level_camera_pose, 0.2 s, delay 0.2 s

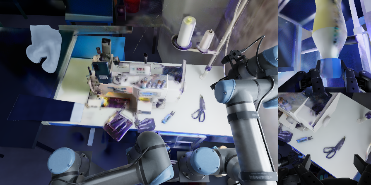R 389 681 452, -17 94 29, 86 0 50, 87. L 203 1227 266, 58 49 66, -74 -3 67, 40. Camera 1065, 1 86 51, 100 -1 0
R597670363483594529586500550087 L551807317558549566426497567040

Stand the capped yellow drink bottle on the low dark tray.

R597670363483594529586501550088 L551807317557549565426497567007
